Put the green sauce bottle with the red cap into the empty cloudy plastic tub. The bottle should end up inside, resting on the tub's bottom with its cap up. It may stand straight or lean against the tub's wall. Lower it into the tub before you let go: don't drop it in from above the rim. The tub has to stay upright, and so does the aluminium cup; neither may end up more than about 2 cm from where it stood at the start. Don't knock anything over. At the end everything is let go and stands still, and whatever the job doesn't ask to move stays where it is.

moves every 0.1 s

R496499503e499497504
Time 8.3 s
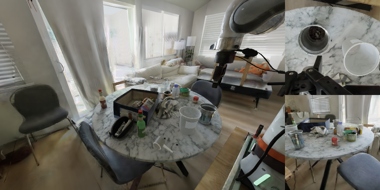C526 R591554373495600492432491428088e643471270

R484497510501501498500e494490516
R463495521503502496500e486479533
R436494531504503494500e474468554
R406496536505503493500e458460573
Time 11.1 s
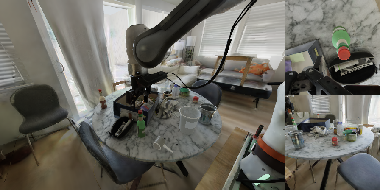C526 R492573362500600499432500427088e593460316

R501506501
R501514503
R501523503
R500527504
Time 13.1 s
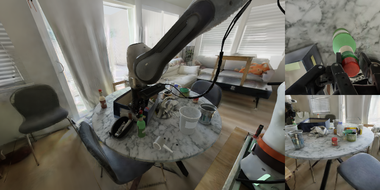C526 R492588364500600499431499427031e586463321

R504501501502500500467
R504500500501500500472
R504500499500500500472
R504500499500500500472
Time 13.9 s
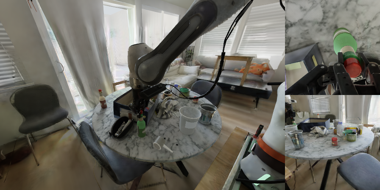C526 R492588364500600500432500427028e586463321

hold
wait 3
R500492500
R500483500
R500461500
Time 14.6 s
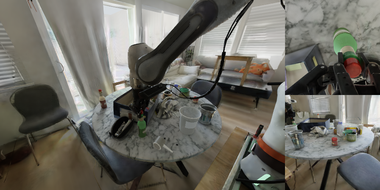C526 R493588363500600500432500427028e587463320

R499440501
R497420501
R494408501
R493428500
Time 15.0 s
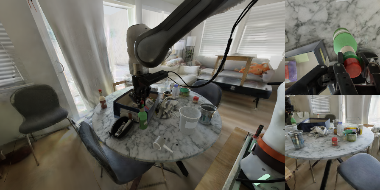C526 R494570364501600501431502427028e594460316

R496431499
R499432499
R517435500
R532436502498499502490
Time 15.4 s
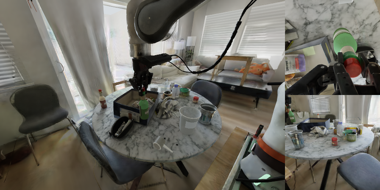C526 R498554365502600502430503428028e602458311

R543452503498498502490
R547468502498498503490
R548482500497498503490
R535490497497498503490
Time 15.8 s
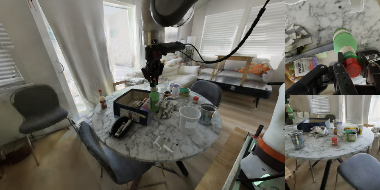C526 R512546367502600502430503429028e612457305

R534492496497498503490
R535491497498497503490
R540490498498497503490
R532488498498498503490
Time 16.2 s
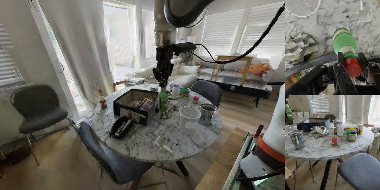C526 R523547368503600501430503429028e620457301

R534487499499498503490
R536487500499497503490
R541488501499497503490
R533488501500497503490
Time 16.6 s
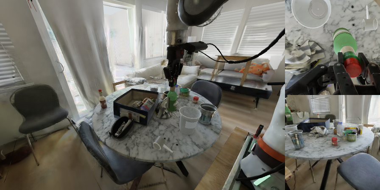C526 R535546368502600500430501429028e628459296

R535488502500497503490
R537488503500497503490
R543489504500497502490
R534489504501497502490
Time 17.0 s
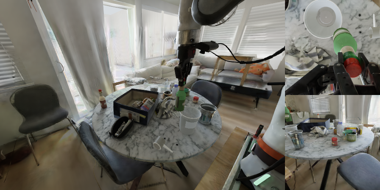C526 R547547369502600499430501429028e635461291

R532490503501497502490
R528491502501497503490
R526492503501497502490
R524492503500498502490
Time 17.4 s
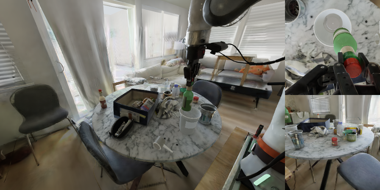C526 R556547369502600500430501429028e640464286

R520491503500498502490
R515490504500498502490
R511491504501497502490
R508493504501497502490
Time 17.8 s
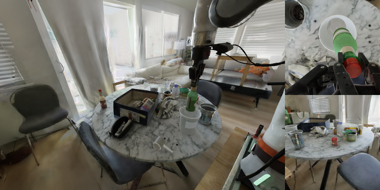C526 R561548369502600499430501429028e643466283

R506494504501497502490
R505495504501497502490
R505495506501497503490
R503494506501498503490
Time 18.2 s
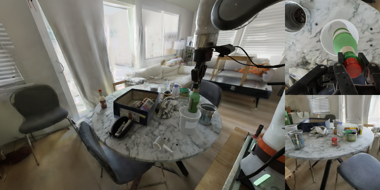C526 R564550368503600499430501428028e644466282

R501492507501498503490
R498490508502498503490
R496489508502497503490
R496488508502497503490
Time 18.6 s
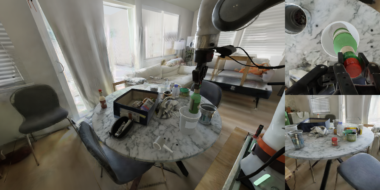C526 R564551368503600498430501428028e644467282

R496488508502497503490
R496489507502498503490
R497491506
R497493504
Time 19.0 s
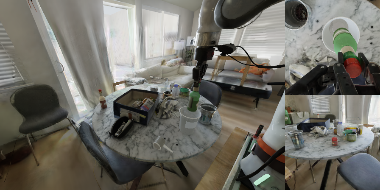C526 R564549370500600501432500427028e645467281

R498497502
R498499501
hold
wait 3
R499507500
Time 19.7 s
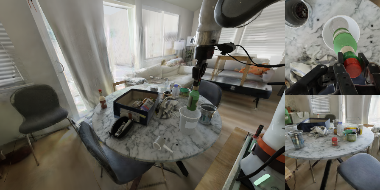C526 R564548370500600501432500427028e645467281

R499513500
R498527501
R498540501
R499541499
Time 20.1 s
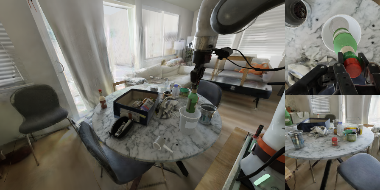C526 R563554371500600500432500427028e643466283

R501545498
R501547498
R502546499
R503548498
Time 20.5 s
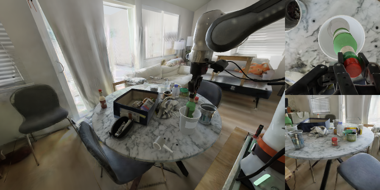C526 R562566371499600499432499427028e640464286

R504546498
R504543499
R504535499
R504529499
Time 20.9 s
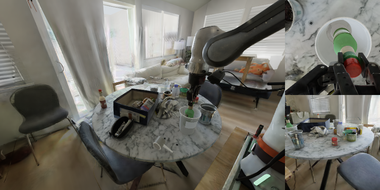C526 R562578371500600499431499427028e636461290

R503524499
R503521499
R504518498
R504516498
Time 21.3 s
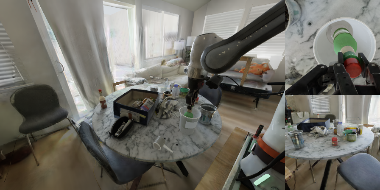C526 R562583371500600499431499427028e633460293

R504514498
R504513498
R504513498
R504513497
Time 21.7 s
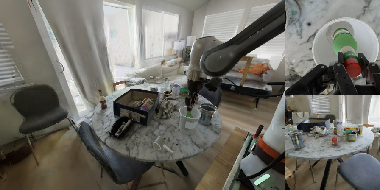C526 R562586371500600499431499427028e631459295

R505510497
R505508497
R504505497
R504504497
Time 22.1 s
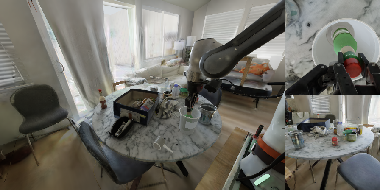C526 R562587371500600499431499427028e630459296

R504504497
R504504497
R504503497
R503502498
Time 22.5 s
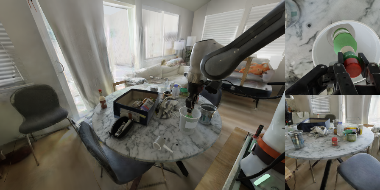C526 R563588371500600500432500427028e630459296

R502500498
R501499499
hold
hold
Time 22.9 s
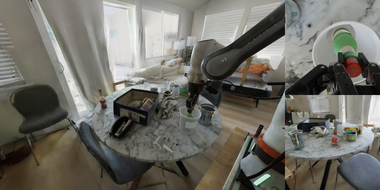C526 R563588371500600500432500427028e631459295

R500498499500501500540
R500498499500501500540
R500497500500501500540
R500498499499501499540
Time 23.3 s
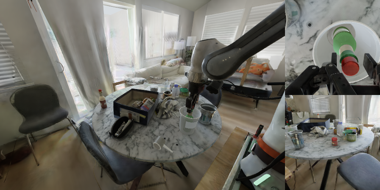C526 R563587371499600501432500427052e632460294

R501493498499501499540
R501488498499501499532
R502472498498500498522
R502457498498500498512
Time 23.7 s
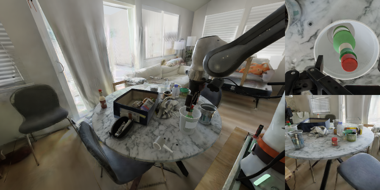C526 R563583371499600501432500427087e634461292

R500447499
R499443498
R499460496
R498477495
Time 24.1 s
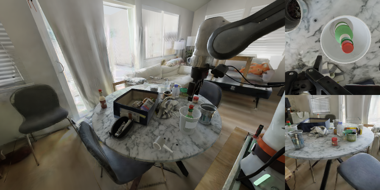C526 R563569372498600502431500427088e641464286

R498492494
R498499495497500498500
R497501495497500497500
R497501495497500498500
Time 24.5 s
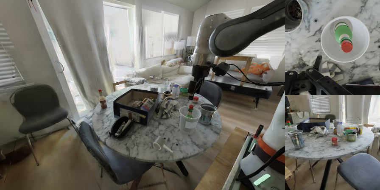C526 R564568371498600502432500427088e642465285

R496500497497500498500
R496500498
R496500500
R497500500
